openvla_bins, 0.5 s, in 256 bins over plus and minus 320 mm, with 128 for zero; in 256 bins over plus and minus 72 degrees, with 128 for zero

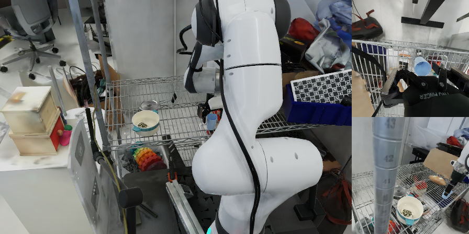R 168 15 1244, 1 77 64, -96 19 -21, 80. Camera 858, 0 -76 -64

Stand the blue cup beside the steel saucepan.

128 128 127 128 128 128 49
